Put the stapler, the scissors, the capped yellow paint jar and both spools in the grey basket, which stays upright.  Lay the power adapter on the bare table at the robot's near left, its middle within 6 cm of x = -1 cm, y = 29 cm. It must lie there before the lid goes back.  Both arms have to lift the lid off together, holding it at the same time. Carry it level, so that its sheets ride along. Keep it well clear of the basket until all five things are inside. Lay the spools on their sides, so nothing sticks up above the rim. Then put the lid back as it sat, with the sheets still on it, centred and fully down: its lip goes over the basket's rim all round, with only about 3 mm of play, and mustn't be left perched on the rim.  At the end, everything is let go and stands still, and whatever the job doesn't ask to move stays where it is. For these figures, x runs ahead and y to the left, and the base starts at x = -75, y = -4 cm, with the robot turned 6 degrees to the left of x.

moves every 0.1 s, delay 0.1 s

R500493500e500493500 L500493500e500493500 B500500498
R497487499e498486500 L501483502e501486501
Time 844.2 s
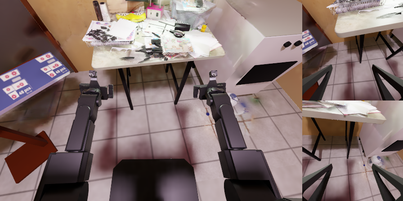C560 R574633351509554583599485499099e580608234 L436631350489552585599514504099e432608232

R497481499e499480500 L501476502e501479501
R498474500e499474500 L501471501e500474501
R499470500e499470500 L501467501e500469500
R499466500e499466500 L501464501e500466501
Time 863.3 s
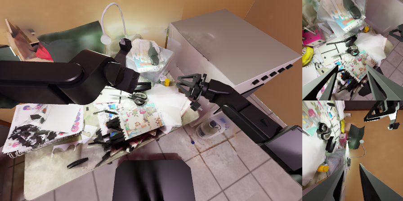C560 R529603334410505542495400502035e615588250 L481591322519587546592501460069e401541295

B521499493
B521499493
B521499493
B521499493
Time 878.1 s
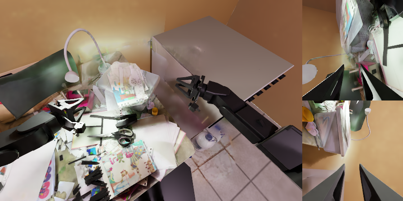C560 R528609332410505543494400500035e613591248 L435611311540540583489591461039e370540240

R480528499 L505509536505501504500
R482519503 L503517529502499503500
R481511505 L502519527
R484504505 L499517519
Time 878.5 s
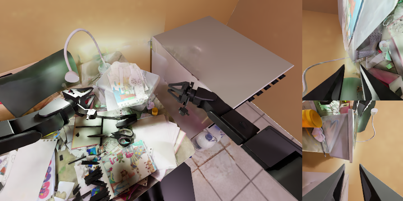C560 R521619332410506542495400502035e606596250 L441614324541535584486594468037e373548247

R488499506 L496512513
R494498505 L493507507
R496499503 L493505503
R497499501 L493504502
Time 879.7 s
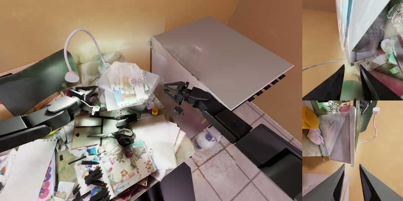C560 R517619334410505542495400502035e603597252 L440618329539536585485593467037e376552250

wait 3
R493499501 L501502505
R487500502500501500500 L503503510
R482498502 L506502513
R481499502 L507500513
R486499503 L505501511
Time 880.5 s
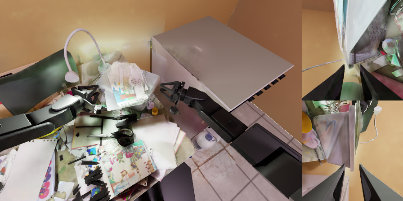C560 R511619334410505543495400502035e600598253 L442620332540536584484593467037e377554252

R490500505 L504501510
R493502504 L503500507
R494503504 L502498504
R496502503499501500465 L501497502500501500463
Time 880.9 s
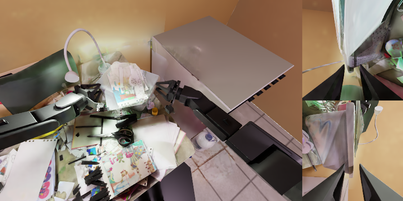C560 R507619335410505543496400502035e597599255 L442621334539536584484593467037e378556253

R499501502500501500465 L501497502500501500463
R501501501500500500480 L500496502500500499478
R501501500500500500489 L500500499499500500487
R501501501499500500489 L500501499499500500487
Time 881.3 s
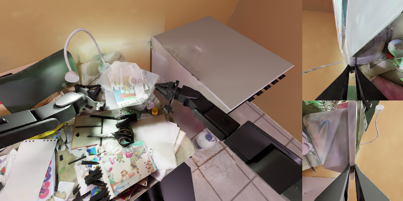C560 R507619336410505544496400502011e596599256 L443620335540536584484593468014e378555254

R501501501499500500489 L500500499500500500487
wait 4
R502496499 L501495499
R502492498 L501492498
R502487497 L503487497
R502483495 L503483497
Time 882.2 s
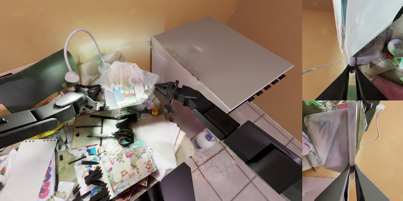C560 R506619336410506543495400503012e596599255 L442620335540537584484593467014e378555253

R506483489502501501490 L507482493
R508485483 L510485489500503499490
R512488474501503501490 L515488482500505499490
R515490468500504501490 L517488479501505499490
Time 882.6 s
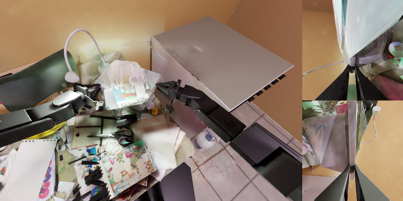C560 R508615333411506545495400502011e600598252 L444616332540536584484593467014e377553253

R519487456501505501490 L523487472500507499490
R522485450501507500490 L526486469499509499490
R523484445500507500490 L528486465499510499490
R523484445501507500490 L529486465500510499490
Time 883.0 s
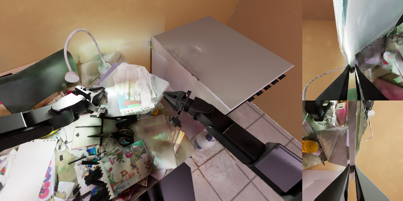C560 R516612318416505554496400503011e610596237 L452612324548536580480593469014e376551251

R524489442501508500490 L531491463500511499490
R523494439500508500490 L531496461499511499490
R523497439499508500490 L532500460498511499490
R524497441499508500490 L533499461498511499490
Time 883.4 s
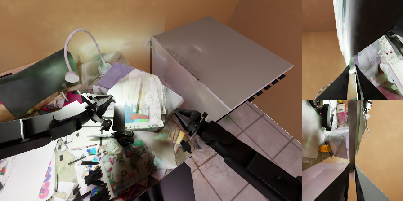C560 R526610297425504566497400503011e619590216 L464609312559536572476593474014e376551251

R524499441499509499490 L535501462498511498490
R524500442499509499490 L535501462498511498490
R523504444498509499490 L534505463498510499490
R522507446499508499490 L533507464499510499490
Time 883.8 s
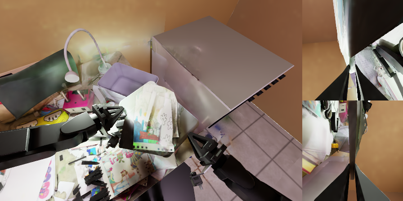C560 R535610274435504576497400503011e624580196 L476610299569536562472593477014e378555252

R519516453498507499490 L531515466498509498490
R517523459497506499490 L527522469498508499490
R515530464498506499490 L524530473498507500490
R513535466498506499490 L522534474498506500490
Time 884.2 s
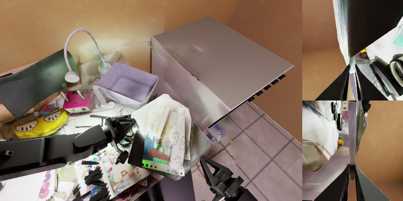C560 R543615258443503582498400502011e623573184 L487615289576535555470594482014e382563254

R511534470497505499490 L518534476497505500490
R510530473497505499490 L517530478497505500490
R507520480498503498490 L513520483498504500490
R505514486498502498490 L508514486498502500490
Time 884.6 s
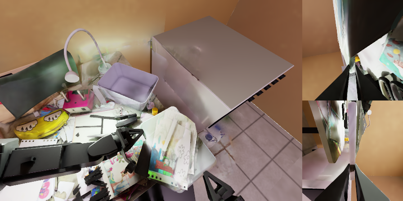C560 R547626248449503586498400502011e618574178 L494626283580536549469593483014e387572255

R503506492 L505506490
R502503495 L504504491
R501501496 L503502492
R501501496 L503501492
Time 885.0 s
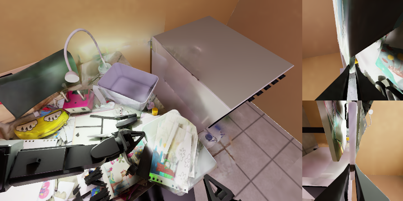C560 R548628246449503586498400503011e617575177 L495628281580536548468593483014e389573255

R501501496 L503502492
R501501497 L503501493
R501500498 L503500495
L502499497
L502498497
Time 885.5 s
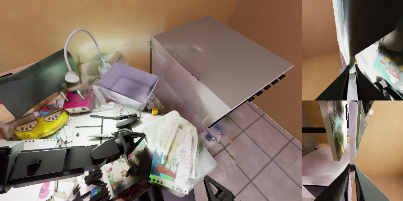C560 R548628245449504586497400503011e617574176 L495629280580536548468593482014e389574254

L502498497
L501498498
L501499499
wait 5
L500499499500501500517
L500499499500501500517
L500498500500500500514
R498497499 L499497505
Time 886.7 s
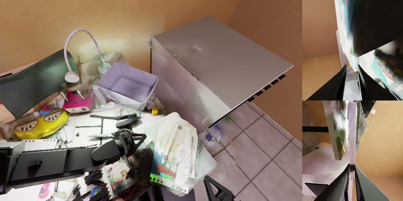C560 R549630245450506586495400505011e617574176 L496630279581537546468593482028e389574254

R498498499 L499496504
R498498500 L499497504
R499498500 L499497503
L499497502
L499497502
L493493498
L486490494
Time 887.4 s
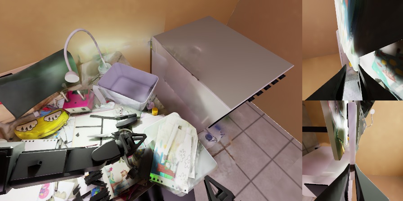C560 R549629245450505587496400504011e617574176 L496629279581536546468593482028e389574254

L477488492498498501500
L472490490495497503500
R502506500 L475491493490495504500
R503512500 L478493498486493504500
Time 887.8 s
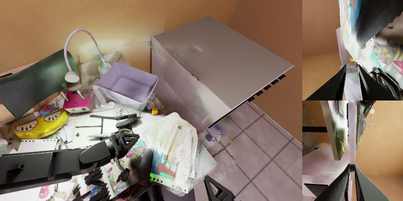C560 R549629245450505586497400504011e617575176 L488625277578540547467591476028e383567251

R505521500499500500490 L480489504486493504505
R504521501 L478486510486492504505
R504523501 L477483515487492504500
R504522500 L478485513488493505500
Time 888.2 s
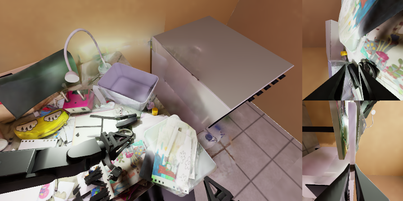C560 R551636244449504586497400503011e615578178 L478624276569559542466577446032e378558250

R502516501 L481485512489493506500
R502513502 L482486511489492507500
R502509500 L484486511490492507505
R502508500 L484488511490493507505
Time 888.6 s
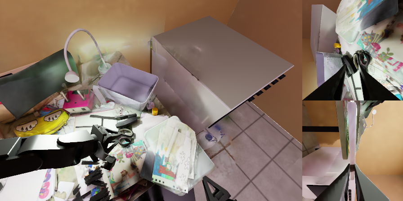C560 R551639245449502586499400502011e613581179 L470622277557574534467559426034e375550251

R502507500 L484489512491493508500
R502507500 L484490513492492509500
R502507500 L485490512492491509500
R502507500 L485491511491491509500
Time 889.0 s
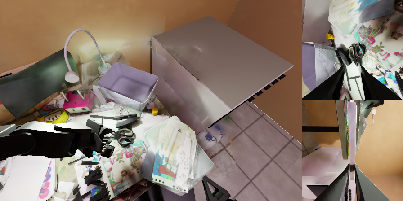C560 R551639244449502586498400502011e613581180 L464621278542587526471540413036e375546252

R502506500 L487492512492491508505
R502503500 L485494514492490509505
R502501500 L485495514491490510505
L482496518492489511500
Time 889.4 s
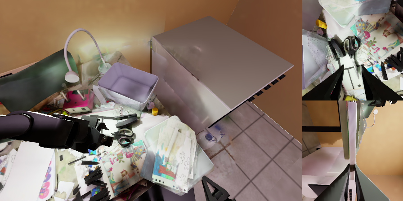C560 R551640244449504586498400503011e613581180 L458618278528595514479520404041e375543255

L481496518491488510500
L480497516490488510500
L483503517493490508500
L488509515495492506500
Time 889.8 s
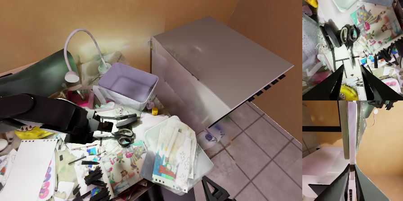C560 R551641245449504586498400503011e613581180 L452617281515599502492504400042e376542258

L492512510497494504500
L496512509499497502500
L496508505
L496506504
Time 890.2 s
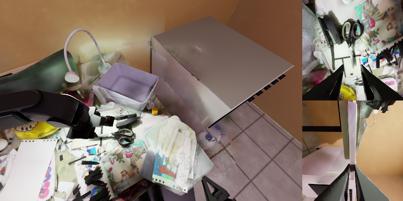C560 R551641245449504586498400503011e613581180 L451620282512599499496500400042e377543260

L496503503
L496503503
L496503503
L496503503
L497502503
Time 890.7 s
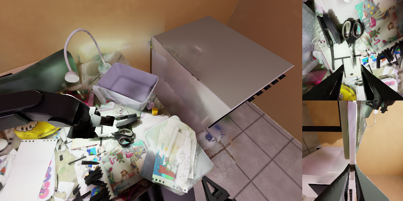C560 R551641244449504586498400503011e613581180 L450621283512599499497500400042e377543260

L499501502
hold
hold
hold
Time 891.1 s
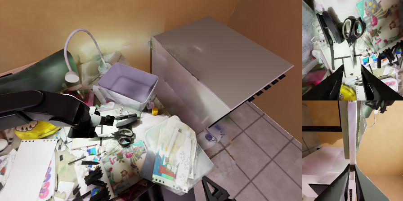C560 R551641244449504586497400503011e613581180 L450621283511599499497499400042e378544261

hold
L501509501
L503518501501501501500
L505533499
L506545494
L503543493497499501500
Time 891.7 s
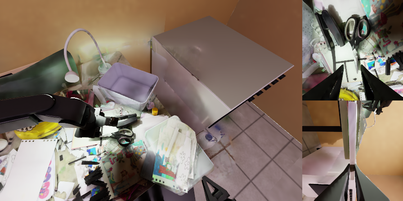C560 R551641244449504586497400503011e613581180 L452630285511599503495503400042e380548263

L501535494497499502500
L500523495
L500516495
L499508495499499500492
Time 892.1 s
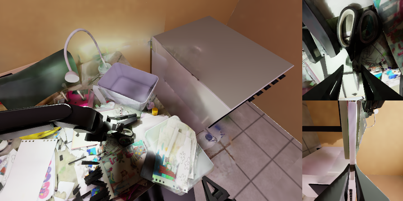C560 R551641244449504586497400503011e613581180 L453641285510600501495502400042e384555265

L499506495499499500492
L498506495499499500485
L497506497499499500485
L497505499499498501485
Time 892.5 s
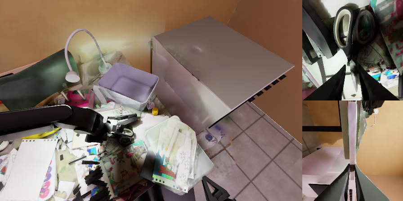C560 R552638243449504586497400503011e615579178 L455639282511599500494501400027e385552263

L497504500500498501486
L497503499500497500488
L497502499500498501490
L496502499500498501494
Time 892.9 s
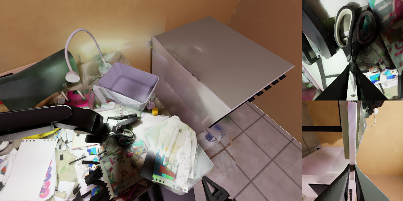C560 R552638243449504586497400503011e615579178 L455639282511599500495501400015e385552263

L497502499500498500494
L497502499500498500494
L497502499
L497502499
L497502499
L496503499
L496502499
L496502499
L497502499
L497494499
L496485499
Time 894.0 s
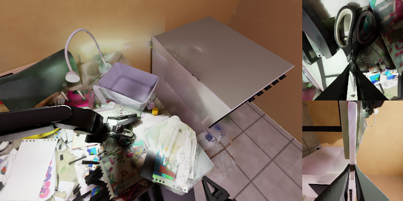C560 R553638243449504586497400503011e615579178 L455639282510599501496501400014e384551263

L498469498500501500490
L499455499
L504458507503507495490
L505470508504512492490
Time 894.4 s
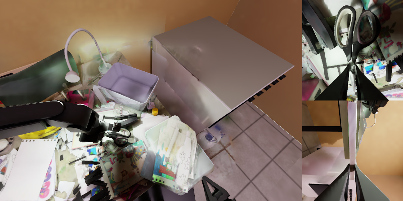C560 R552638243449504586497400503011e615579178 L453630281509600498494498400014e383547262

L502484512503515493490
L500489517503518493490
L501491527502518494490
L502491533502517495490
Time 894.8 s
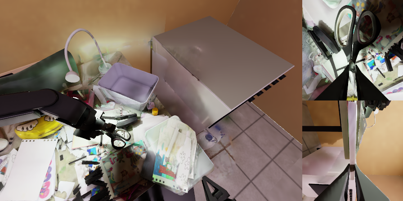C560 R553638243449504586497400503011e615579178 L454625283520598493464501407014e383542265

L509484540502517495490
L510478541500515497490
L512467551500513499490
L515459555499511501490
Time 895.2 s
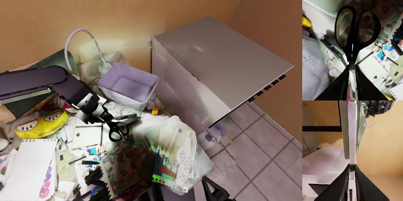C560 R553638243449504586497400503011e615579178 L457618295521596484441499419014e390537276

L518457560500504504490
L518460559501498506490
L511477553504493509490
L508489547505487510490e533466527
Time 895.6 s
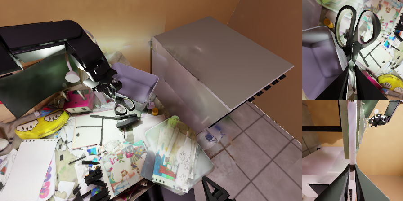C560 R553638243449504586497400503011e615579178 L465603318515598485441496420014e403527291

L506504540506485510490e530478521
L506510542510486510490
L508510534507490505490
L508507529504496504490
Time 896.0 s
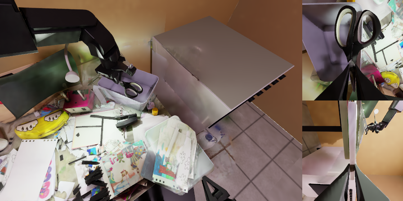C560 R552638243449504586497400503011e615579178 L468607333504600496457499410014e414522299

L506504521502498502490
L504501514501500501490
L499500506
L500499503
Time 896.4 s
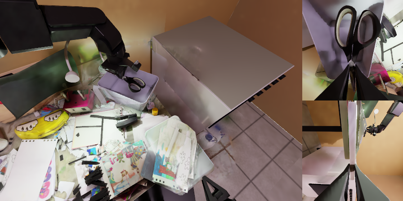C560 R552638243449504586497400503011e615579178 L469608340501600499458500409014e419522302

L502499500
L502499500
L502500499
L502500499
L502499499
hold
L504508500
L506516499499500498490
L507534497
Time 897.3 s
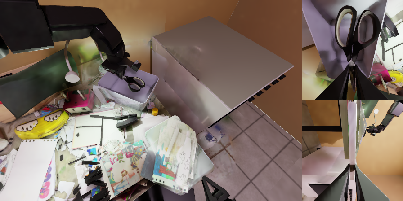C560 R552638243449504586497400503011e615579178 L470610340502600499457500410014e420525302

L505545497
L503550496
L502548497
L500538499
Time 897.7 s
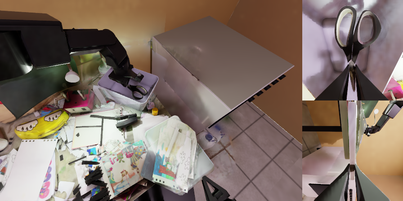C560 R552638243449504586497400503011e615579178 L472628340503600499456500410014e425534303

L499531499
L498521500
L498515498
L497509498500500500520
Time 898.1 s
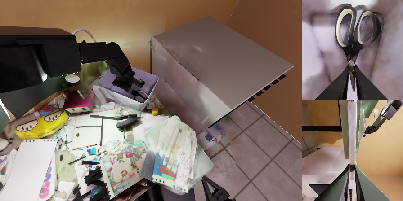C560 R552638243449504586497400503011e615579178 L472635340504600499457500410014e428540303

L497506497500501501520
L497504496499500501516
L497504496
L497504496
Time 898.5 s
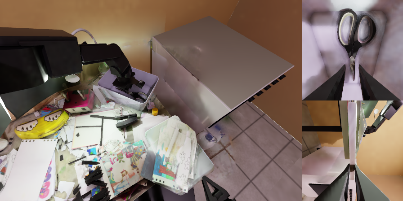C560 R552638243449504586497400503011e615579178 L472636341504600499457501410032e428541303

L497504496
L498504496
L498503497
L498502498
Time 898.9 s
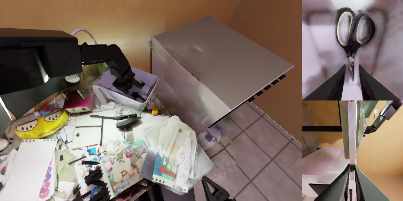C560 R552638243449504586497400503011e615579178 L472637340504600499457500410032e428541303

hold
hold
L500490500
L500481500
L501461503
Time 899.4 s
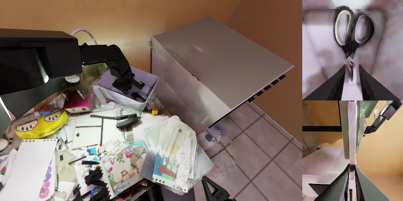C560 R552638243449504586497400503011e615579178 L471637338502600497458498409032e426539303

L502443506503500497500
L506436509510496493500
L508441502512491490500
L507456487509490489510
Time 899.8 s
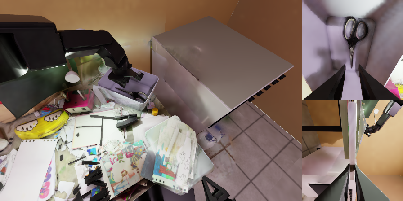C560 R552638243449504586497400503011e615579178 L471621339506600503466505406032e419533301

L510465483509488489510
L512469478507488490511
L511474470505489491506
L508485461504490493509
